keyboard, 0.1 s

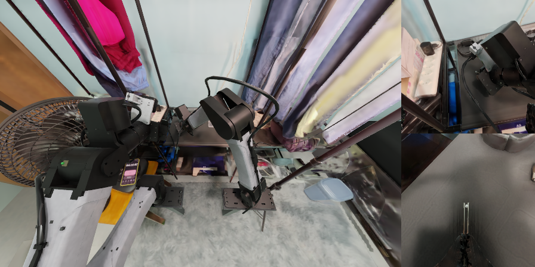R -138 536 514, -38 70 61, 84 0 54, 3. L -177 284 303, 6 43 90, 97 19 -16, 94. Camera 564, -1 77 64, 100 2 0

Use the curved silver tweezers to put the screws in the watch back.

R> d12 r12 s4 e1 x1
